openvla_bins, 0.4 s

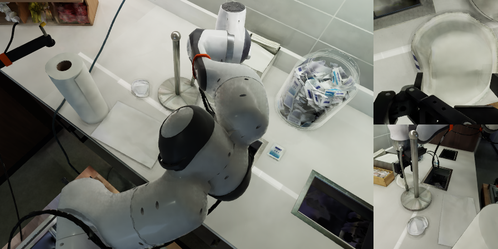R 134 -171 988, -2 47 88, -61 -71 37, 87. Camera 853, 1 -46 -89

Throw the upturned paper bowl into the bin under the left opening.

128 128 128 128 128 128 254
